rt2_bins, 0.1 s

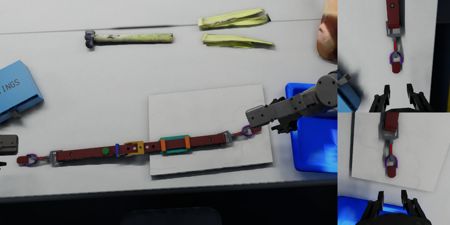R 456 -284 114, 2 17 -99, 96 26 7, 33. L 407 434 97, -1 -16 -99, -100 -3 1, 33. Camera 279 3 850, 28 -2 -96, -6 -100 0

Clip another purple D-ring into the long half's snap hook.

0 128 128 127 128 128 128 136 128 128 127 128 128 128 136
